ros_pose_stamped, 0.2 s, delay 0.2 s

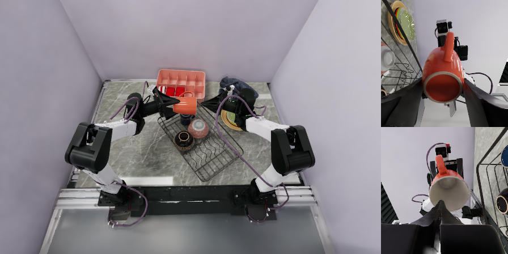R 367 -70 251, 42 90 -6, -11 -2 -99, 0. L 361 53 237, 42 -91 -1, 3 0 100, 71. Camera -126 10 857, 51 -2 -86, -1 -100 2
right_pose: {position: {x: 0.3666, y: -0.0698, z: 0.2506}, orientation: {x: -0.703, y: 0.190, z: -0.117, w: 0.675}}
right_gripper: {position: 0.0000}
left_pose: {position: {x: 0.3607, y: 0.0532, z: 0.2369}, orientation: {x: 0.691, y: 0.160, z: 0.142, w: 0.690}}
left_gripper: {position: 0.0711}

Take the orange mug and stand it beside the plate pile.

right_pose: {position: {x: 0.3633, y: -0.0759, z: 0.2745}, orientation: {x: -0.693, y: 0.157, z: -0.142, w: 0.689}}
right_gripper: {position: 0.0516}
left_pose: {position: {x: 0.3628, y: 0.0537, z: 0.2341}, orientation: {x: 0.693, y: 0.162, z: 0.146, w: 0.687}}
left_gripper: {position: 0.0304}
